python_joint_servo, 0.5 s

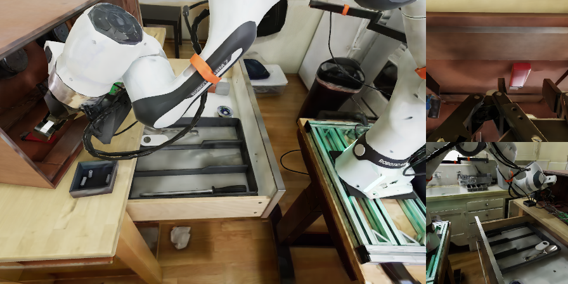R joints -4 43 6 -86 -45 170 46, 861 40 52, 69 -7 -72, 10 99 0, 48. Camera 494 381 414, -3 -67 -74, -100 -2 6
arm.servo_j([-0.073, 0.758, 0.098, -1.503, -0.794, 2.971, 0.803])
arm.gripper.move(0.048)

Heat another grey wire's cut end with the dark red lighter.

arm.servo_j([-0.090, 0.871, 0.137, -1.363, -0.753, 2.937, 0.722])
arm.gripper.move(0.049)
